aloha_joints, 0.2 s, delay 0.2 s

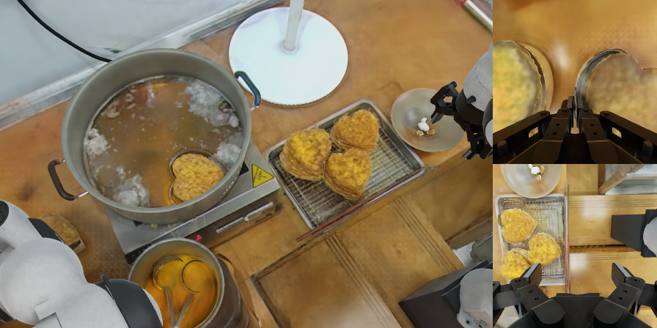R joints -1 -40 0 -154 0 112 46, 322 -372 426, -4 -1 -100, -100 1 4, 85. L joints -9 52 19 -100 -19 148 -100, 633 496 72, -2 8 -100, 97 -25 -4, 3. Camera 196 171 1182, 34 -20 -92, -51 -86 0
[-0.149, 0.902, 0.336, -1.743, -0.337, 2.576, -1.747, 0.04, -0.012, -0.698, 0.007, -2.695, -0.005, 1.958, 0.796, 1.00]

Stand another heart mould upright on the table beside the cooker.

[-0.122, 0.927, 0.308, -1.727, -0.359, 2.617, -1.722, 0.00, -0.012, -0.698, 0.007, -2.695, -0.005, 1.958, 0.796, 1.00]
